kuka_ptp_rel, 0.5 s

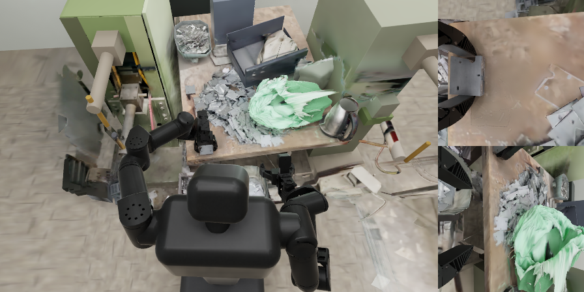R joints 22 -14 -15 -161 -39 79 -13, 371 -226 132, 81 13 -57, 16 -99 0, 94. L joints -78 24 -94 -66 158 36 71, 501 92 3, 0 0 -100, 14 -99 0, 68. Camera -185 -23 1219, 51 3 -86, 3 -100 -2

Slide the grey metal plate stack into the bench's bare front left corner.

L: PTP_REL {A1 0.35, A2 6.03, A3 0.24, A4 -5.74, A5 -0.37, A6 -1.13, A7 0.07}
L: GRIP(57.7)
